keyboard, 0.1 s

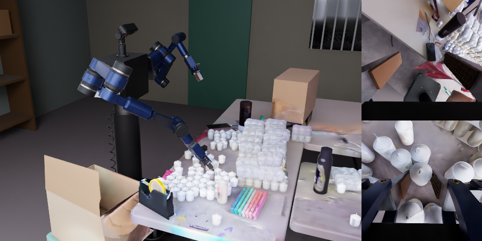R 140 815 1568, 51 81 29, 49 0 -87, 35. L 137 549 2318, 52 83 -19, 16 -31 -94, 75. Camera 847, 0 34 94, 100 0 0

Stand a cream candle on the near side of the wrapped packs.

R> a1 r19 s2 x10
